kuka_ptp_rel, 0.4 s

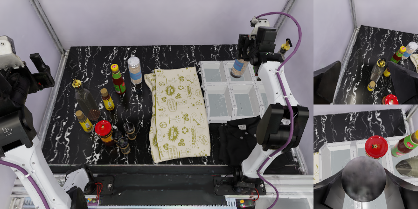R joints -6 100 90 -22 -1 -1, 505 -355 235, 85 -7 -52, -8 -100 0, 59. L joints 25 57 100 -55 13 3, 230 380 462, 96 21 -20, 22 -98 1, 86. Camera -177 6 953, 51 2 -86, 0 -100 -2

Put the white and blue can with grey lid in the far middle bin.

R: PTP_REL {A1 -0.37, A2 0.10, A3 -2.61, A4 2.75, A5 -0.21, A6 0.08}
R: GRIP(18.0)
